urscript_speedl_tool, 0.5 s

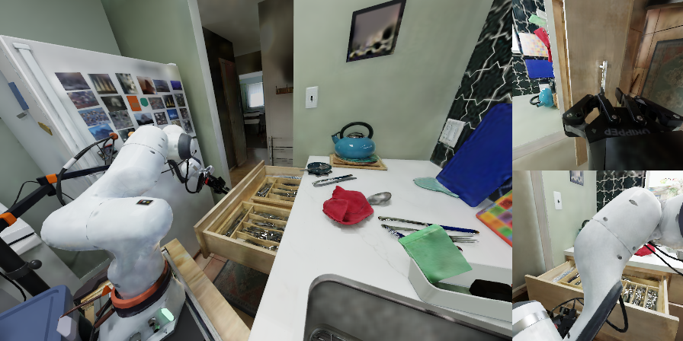R -243 515 858, 81 46 -37, -43 89 17, 33. Camera 396, -4 41 91, 100 10 0

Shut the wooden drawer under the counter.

speedl(in_tool([0.001, -0.001, 0.000, 0.00, -0.01, 0.00]), a=5)
rq_move(157)
